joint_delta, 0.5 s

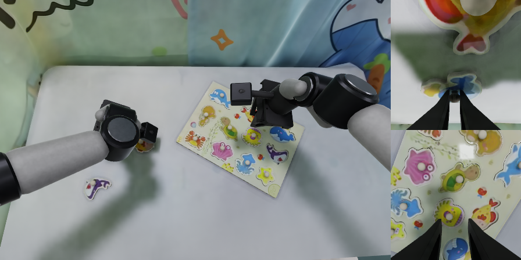R joints -42 56 -47 -97 -2 26 -67, 482 -235 97, 3 26 -97, 100 -9 1, 28. L joints -54 16 -82 -73 -36 52 -76, 485 140 17, 7 43 -90, -99 16 0, 11. Camera 251 -48 607, 37 -7 -93, -5 -100 6

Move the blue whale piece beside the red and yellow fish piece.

R500500500500500500500501 L500496501504497498501513
